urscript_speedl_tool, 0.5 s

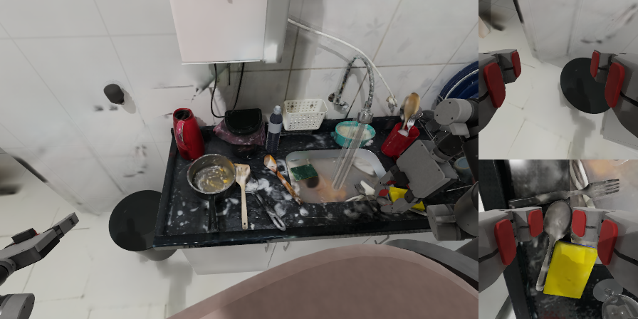R 528 754 404, -10 99 0, 3 1 100, 37. L -636 751 312, -32 67 66, 90 0 43, 106. Base. Head -24 52. Camera 776, 0 78 63, 100 0 0

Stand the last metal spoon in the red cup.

speedl(in_tool([0.022, -0.004, -0.048, 0.04, -0.04, 0.03]), a=5) # right
rq_move(167) # right
speedl(in_tool([0.000, 0.000, 0.000, 0.00, 0.00, 0.00]), a=5) # left
rq_move(0) # left
set_base([0.000, 0.000, 0.000])
set_head([0.00, 0.00])
